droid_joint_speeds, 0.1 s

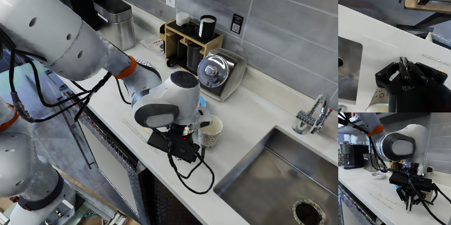R joints -34 -3 -10 -147 0 144 -48, 321 -311 31, 0 0 -100, -5 100 0, 13. Camera -76 -512 741, 57 35 -74, 52 -85 0

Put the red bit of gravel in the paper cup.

[0.00, 0.12, -0.01, -0.01, 0.04, 0.13, 0.04, 0.66]
